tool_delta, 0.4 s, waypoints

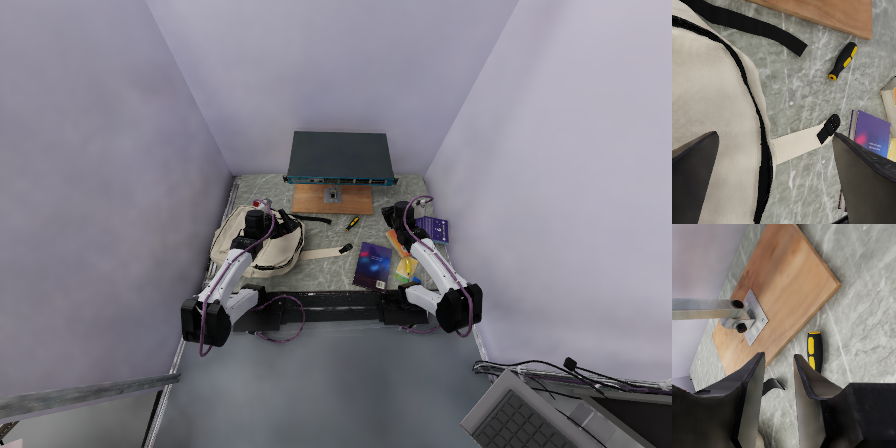R 238 767 528, 6 49 87, 51 73 -45, 21. L -179 799 461, 43 51 75, 79 -61 -3, 84. Camera 975, 2 86 51, 100 -3 0

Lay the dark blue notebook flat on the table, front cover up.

R478561519472482462479 L513504503500506498501
